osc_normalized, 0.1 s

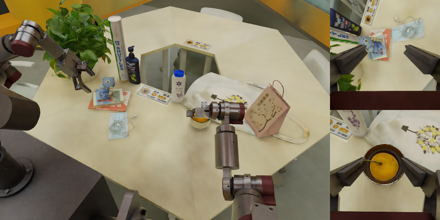R 655 -133 71, 59 27 -76, 43 -90 1, 76. L 471 363 216, 37 -16 -91, -87 -41 -28, 82. Camera -93 -320 897, 61 32 -73, 46 -89 0

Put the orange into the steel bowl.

[0.000, 0.000, 0.000, 0.000, 0.000, 0.000, -0.85, 0.000, 0.000, 0.000, 0.000, 0.000, 0.000, -1.00]
